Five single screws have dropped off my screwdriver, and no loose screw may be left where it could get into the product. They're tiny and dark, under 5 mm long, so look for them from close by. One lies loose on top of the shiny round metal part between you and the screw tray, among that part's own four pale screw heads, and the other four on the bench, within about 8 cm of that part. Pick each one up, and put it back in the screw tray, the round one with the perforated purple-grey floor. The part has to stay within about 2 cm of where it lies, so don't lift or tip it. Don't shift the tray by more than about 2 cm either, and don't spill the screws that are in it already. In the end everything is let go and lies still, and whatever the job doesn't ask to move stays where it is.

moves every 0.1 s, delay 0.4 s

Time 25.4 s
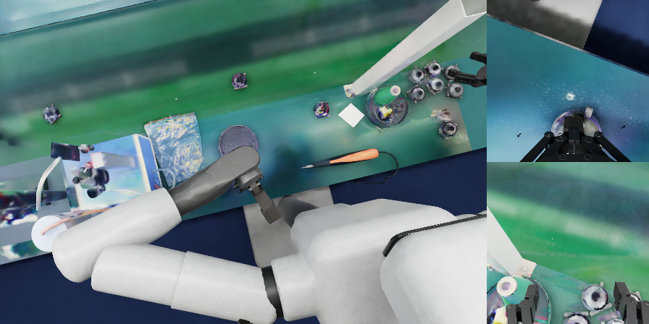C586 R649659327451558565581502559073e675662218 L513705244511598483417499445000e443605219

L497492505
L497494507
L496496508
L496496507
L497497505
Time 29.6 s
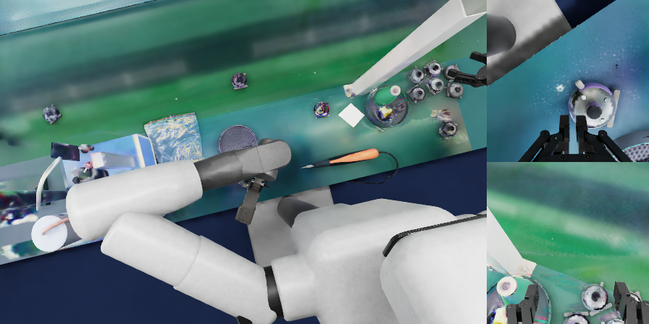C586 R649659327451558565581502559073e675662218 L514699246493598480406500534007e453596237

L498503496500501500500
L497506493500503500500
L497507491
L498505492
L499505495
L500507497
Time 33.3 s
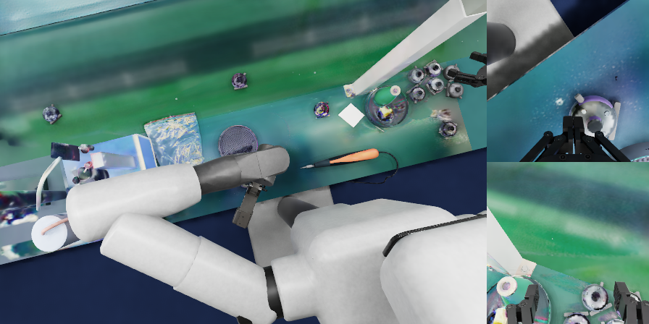C586 R649659327451558565581502559073e675662218 L513700244493598480407501537001e453597236

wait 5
L499501515500498500500
L497502530501497500500
L497502528501497499500
L497503527500497499500
L497505532500497500500
L497505536501496500500
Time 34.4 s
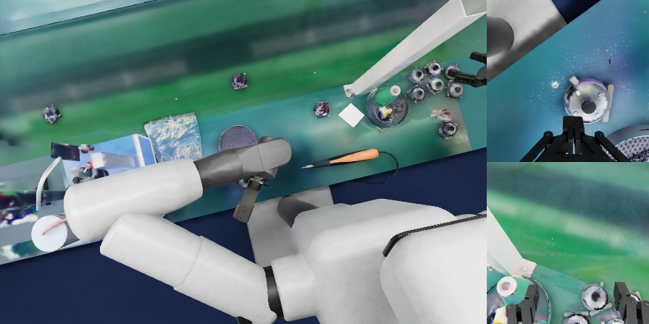C586 R649659327451558565581502559073e675662218 L513698250492598481407500536001e454595237

L498506533500496500500
L497507529500497500500
L498506524500497499500
L498505519
L499504512
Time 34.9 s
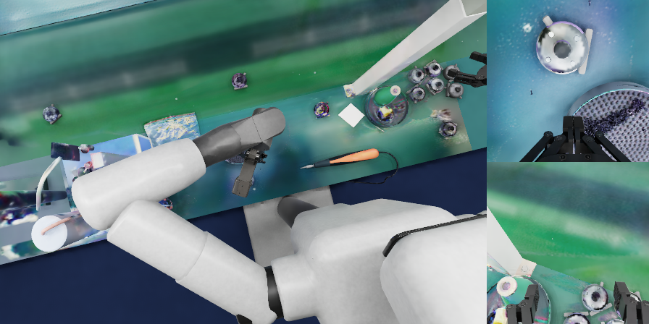C586 R649659327451558565581502559073e675662218 L511700266494598482405500531001e457596242

L500505509500499500500
L500505508
L500505508500498500500
L500505506
L500504506
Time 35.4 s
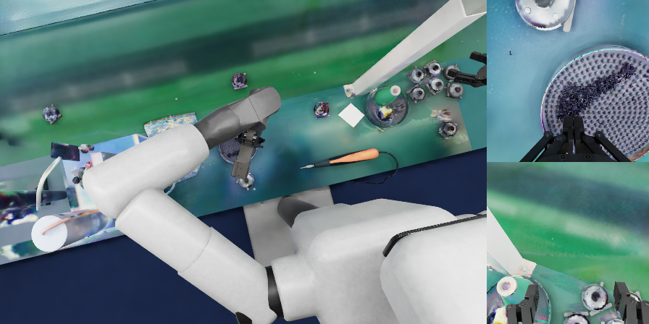C586 R649659327451558565581502559073e675662218 L510702276495598482404500528001e460598246

L500504506500499500500
L500504506
L500504504500499499500
L500503501500499499514
L500502499500499500507e502497501
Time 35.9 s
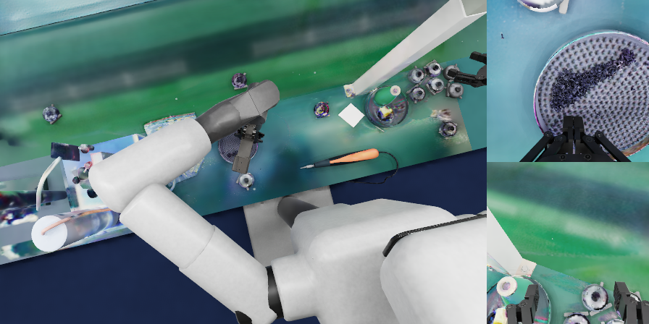C586 R649659327451558565581502559073e675662218 L509703280495598482403500526001e461599247

Le502496501
hold
hold
hold
hold
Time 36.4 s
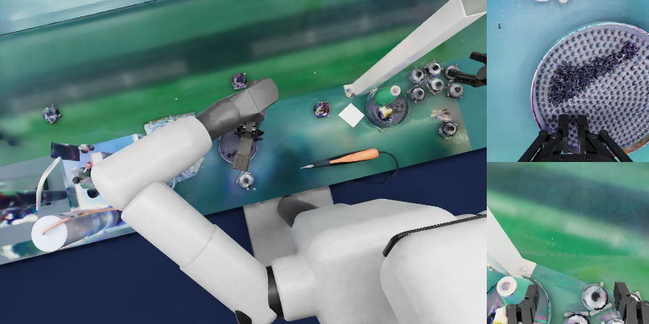C586 R649659327451558565581502559073e675662218 L509704281496598482403500524008e462599248

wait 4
L506488488500498500500
L513476476501495499500
L515483471502495500500
L513498472501496500500
L512505473500497500500
L509504479
L507505483500498500500
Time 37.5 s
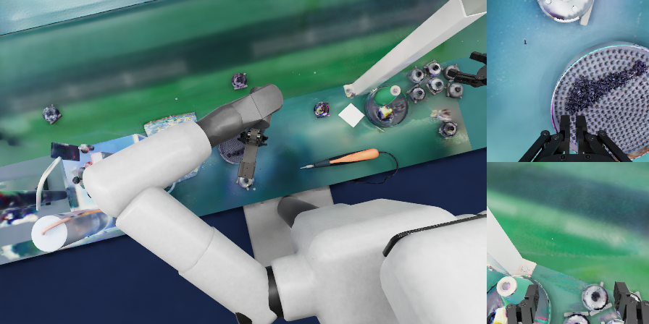C586 R649659327451558565581502559073e675662218 L513700275497598483402500520006e461595246

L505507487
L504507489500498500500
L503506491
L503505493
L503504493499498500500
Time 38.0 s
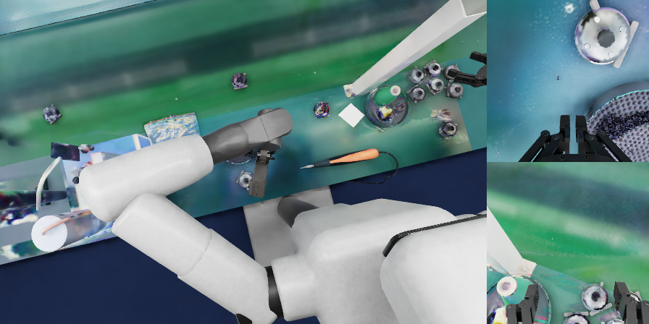C586 R649659327451558565581502559073e675662218 L518701265498599484401500515006e460594244

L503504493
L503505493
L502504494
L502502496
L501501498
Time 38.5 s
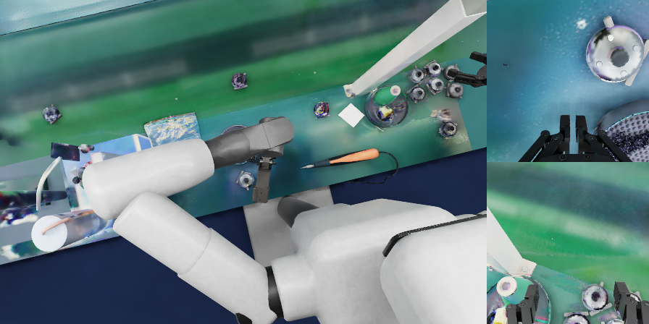C586 R649659327451558565581502559073e675662218 L520704262498599484401500512006e459596245

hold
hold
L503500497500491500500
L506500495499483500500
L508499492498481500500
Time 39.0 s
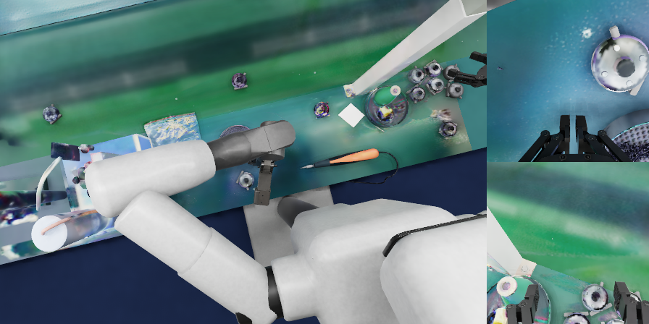C586 R649659327451558565581502559073e675662218 L521705260498599484401500511006e460596245

L509499491499481500500
L511499489499482500500
L512498487498482499500
L513498487498481499500
L513499488499482499500
L509500492500489500500
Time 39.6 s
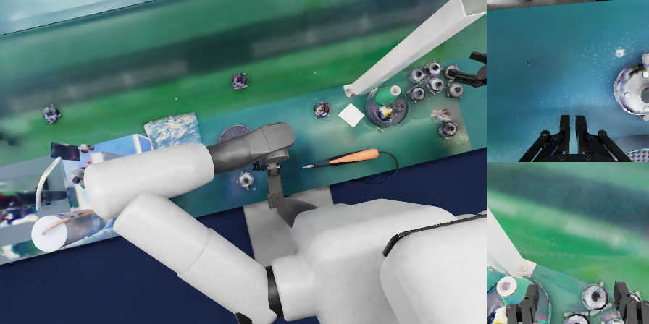C586 R649659327451558565581502559073e675662218 L524705257503599483402500482006e459597244

L508500493499491500500
L508500493499489499500
L508500493499490499500
L506500494499493499500
L506500496499492499500
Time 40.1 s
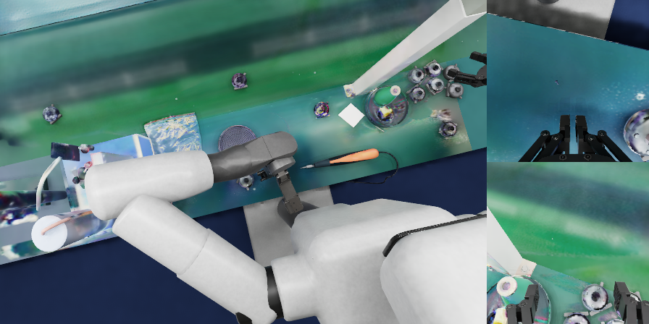C586 R649659327451558565581502559073e675662218 L530704252508598483411500455006e457599243

L506500495499490499500
L506501495500490500500
L505501495499491500500
L503500496499495499500
hold
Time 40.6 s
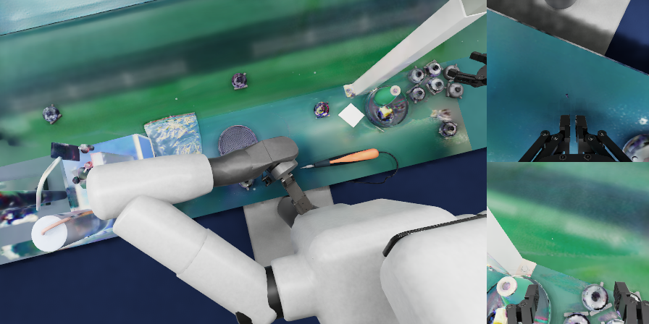C586 R649659327451558565581502559073e675662218 L533705249512598484419500441006e457601243

hold
hold
hold
hold
hold
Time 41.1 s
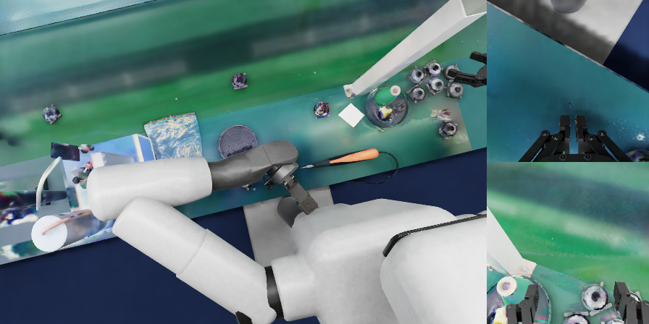C586 R649659327451558565581502559073e675662218 L534705248514598484426500433006e456603242

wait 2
L506504496496497497495
L512507492492493493495
L509507494495494495500
L504505497499498499500
L501503498
L500503498
L500504499499500500507
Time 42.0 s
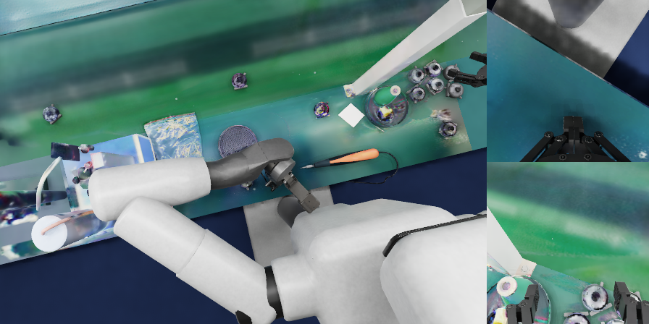C586 R649659327451558565581502559073e675662218 L537706246520596480429500429000e455605242

L500504499
L500503500
hold
hold
hold
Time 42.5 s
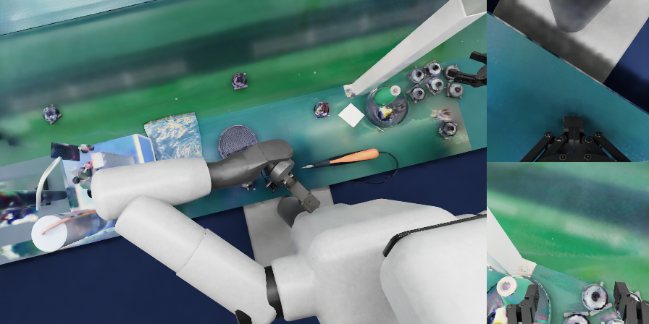C586 R649659327451558565581502559073e675662218 L538708245521595479430500429000e455607242

L499497500
L499492500
L495484504
L491479509
L494486509
L498494505
hold
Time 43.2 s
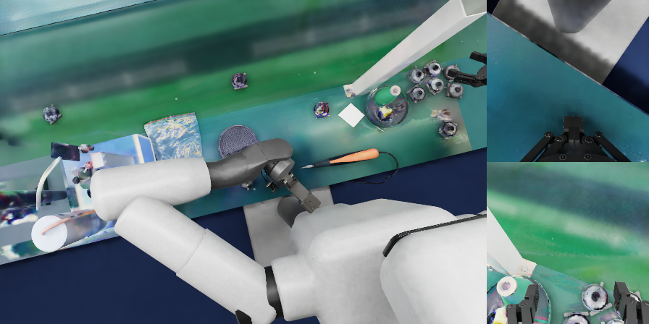C586 R649659327451558565581502559073e675662218 L538706245521595478430499429000e455606241

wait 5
L503505497500500500514
L505508494500500500508
L506510491500501500505
L504507494
L502506496
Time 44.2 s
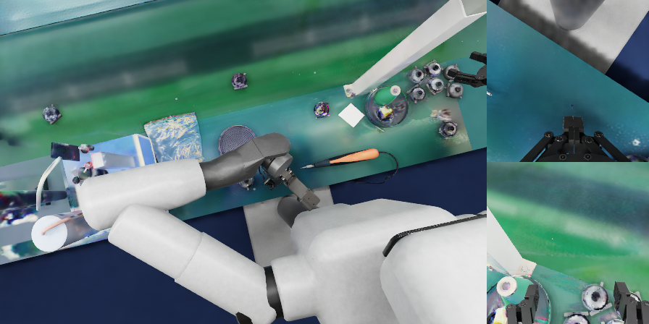C586 R649659327451558565581502559073e675662218 L536702247521595479430500428001e453603239

L501508498
L500509498
L500508499
L500507500
L500507500
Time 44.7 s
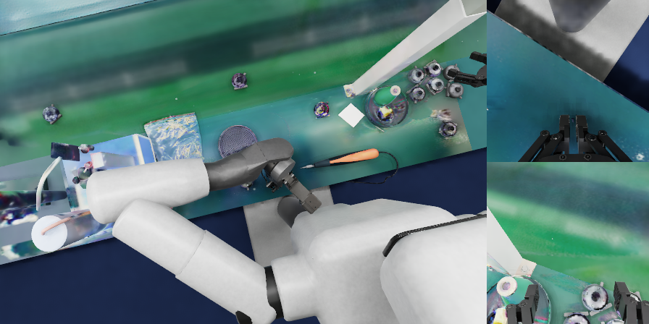C586 R649659327451558565581502559073e675662218 L538705245521595479430500429007e454605241

L500505500
L500503499
L500502500
L500502500
L500502500
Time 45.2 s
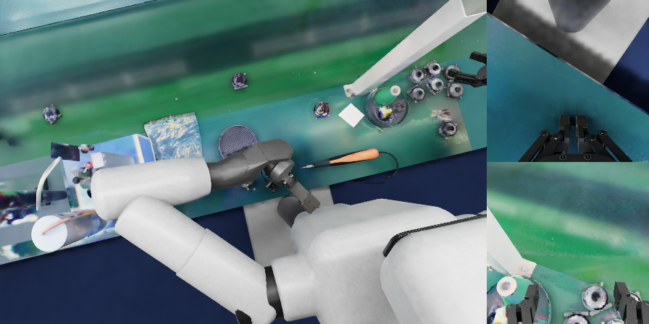C586 R649659327451558565581502559073e675662218 L538708245521595479430500429007e455607242

L500502500
hold
hold
L499502499500499500495
L499502499500499500495
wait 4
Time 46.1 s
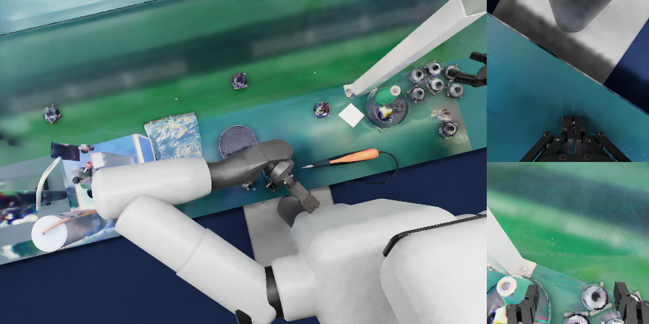C586 R649659327451558565581502559073e675662218 L538708245521595479430500429002e455607242

L500492499500500500507
L500484499
L496481506
L492483511
L494490509
L498496506
L500499502
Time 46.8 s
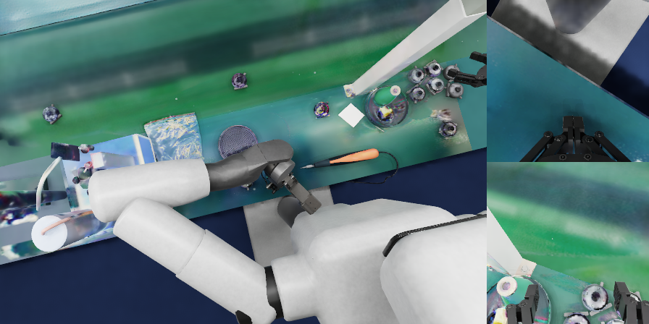C586 R649659327451558565581502559073e675662218 L538705244521595478430499429001e454605241

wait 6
L493499508500505501500
L486498515501511501500
L480498525502512501500
L478498528501510501500
L482499523501507501500
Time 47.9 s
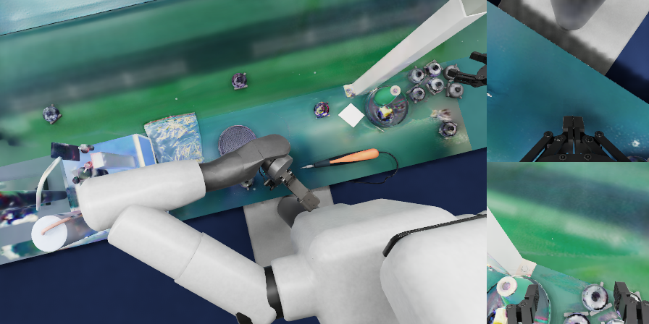C586 R649659327451558565581502559073e675662218 L535701247521595479429500430001e453603238

L482499523501507501500
L479500525501508501500
L478500528501507501500e506489505
L478502527501508501500e508490507
L478503527501508502500
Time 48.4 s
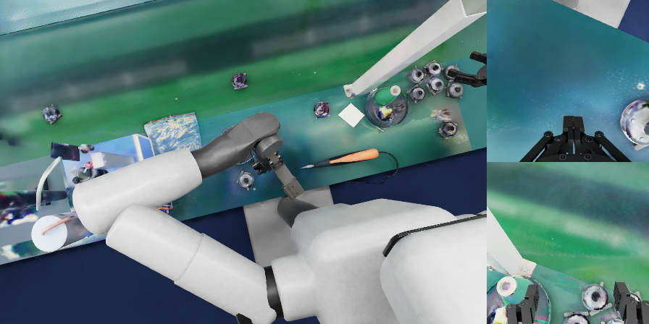C586 R649659327451558565581502559073e675662218 L527700258517596477418500443001e453600238

L480504524501506501500
L487503516501504501500
L490505511500504501500
L492507509500505501500
L492507508500504500500e506498507
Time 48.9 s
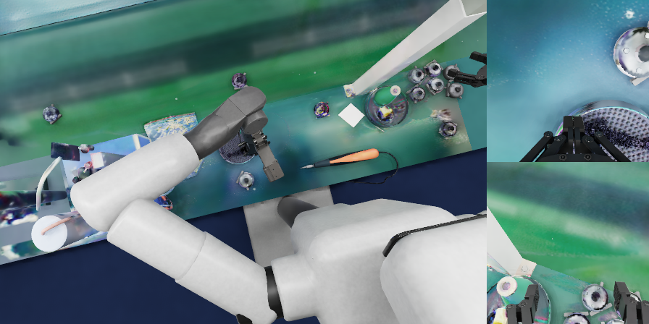C586 R649659327451558565581502559073e675662218 L516700271512596476410500456001e456598241

L494506506500503500500e506497506
L493504506500503501500
L495504506
L496504505500502500500
L496505504500503500500
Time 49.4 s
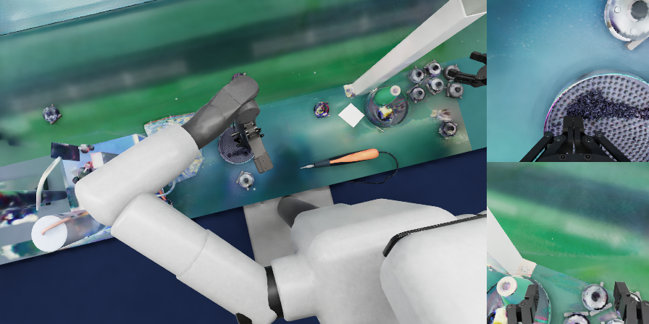C586 R649659327451558565581502559073e675662218 L511702277510597476408501462001e457598243

L496505503
L499504501500501500514
L500502500500501500507
L501502499
L501502499
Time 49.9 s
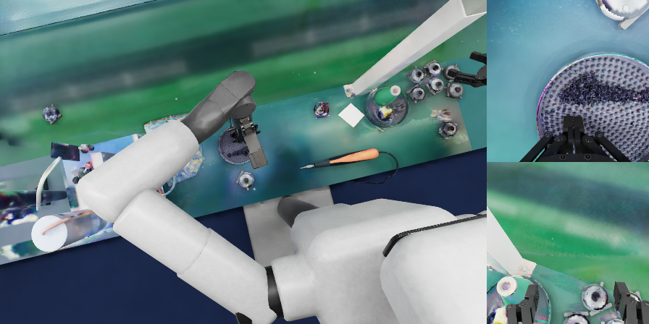C586 R649659327451558565581502559073e675662218 L509703280509597476406500466001e458598244

L501502499
L500501499
hold
hold
hold
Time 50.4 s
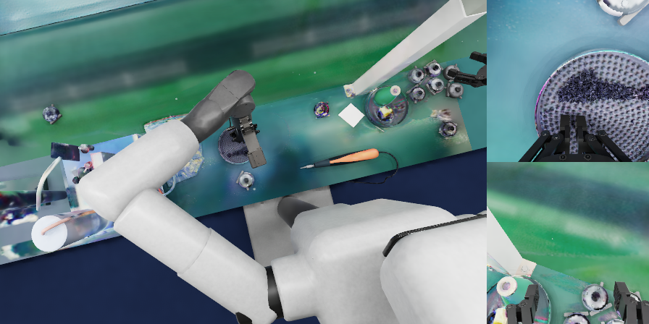C586 R649659327451558565581502559073e675662218 L508704280509597476406500467006e458598244

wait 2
L497496486500505501500
L494491472501510501500
L494488471501510500500
L493492470501509500500
L492495467501510500500
L492497464501510500500
L492499464501510500500
L493500465501510500500
L494501469500509500500
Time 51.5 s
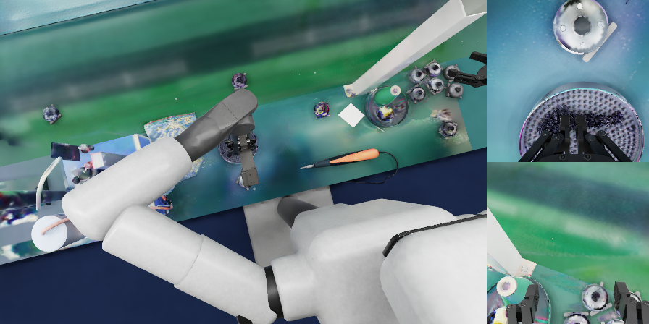C586 R649659327451558565581502559073e675662218 L506701267504597477402500482006e453596236

L496500478500506499500e489511479
L496501482501505499500e490512481
L498502484501505499500
L498502485500504500500
L498501488500503500500
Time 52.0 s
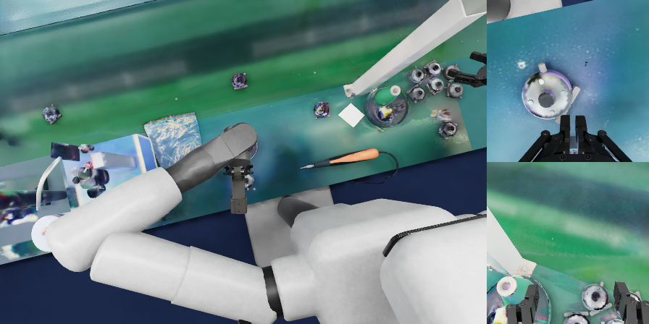C586 R649659327451558565581502559073e675662218 L502701251500597478400499499006e447597225

L498501490500503500500
L498501492500503500500
L498500492500503500500
L498500492e496508490
L498500493501502500500e496508489
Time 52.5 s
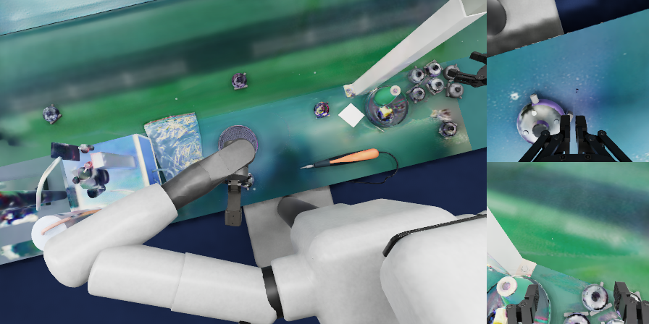C586 R649659327451558565581502559073e675662218 L500702245499598479400500506006e444601218

L500501495
L501500497
hold
hold
hold
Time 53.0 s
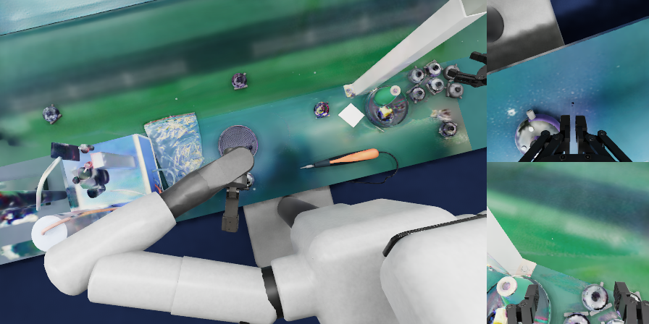C586 R649659327451558565581502559073e675662218 L499703241498598480401500511006e443603215

L498505495
L496510490
L498511490
L501510494
L501507498
L500505499e499508500
L500504500e499508499
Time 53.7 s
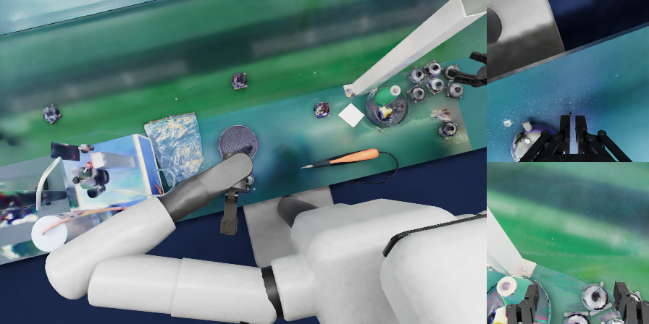C586 R649659327451558565581502559073e675662218 L498705239497598480401499511006e442605213

L500504500
L499502501
L499501501
L498501501500500500495
L498501501500500500495
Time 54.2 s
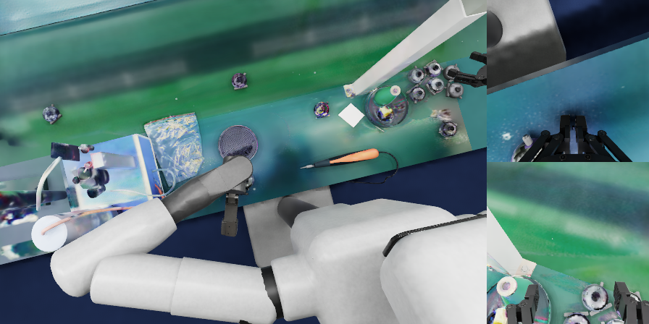C586 R649659327451558565581502559073e675662218 L499708237498598479401500511006e442607212

hold
hold
hold
L500493501500500500507
L500487501
